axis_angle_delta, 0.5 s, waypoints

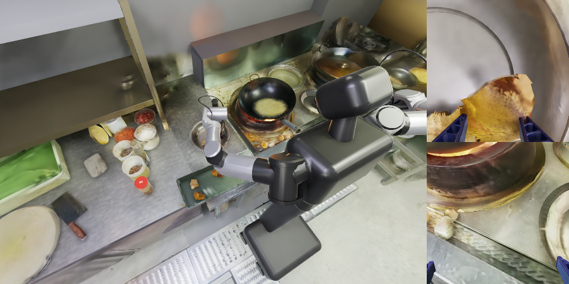R 240 -514 191, 71 40 -57, 49 -87 0, 103. L 480 200 53, 12 -15 -98, -76 -65 1, 43. Camera -113 541 1048, 48 -26 -84, -47 -88 0

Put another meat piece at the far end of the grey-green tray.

left position: -11.0 -2.0 5.2; rotation: 0.02 -0.01 1.00 16.2; gripper: 2.5
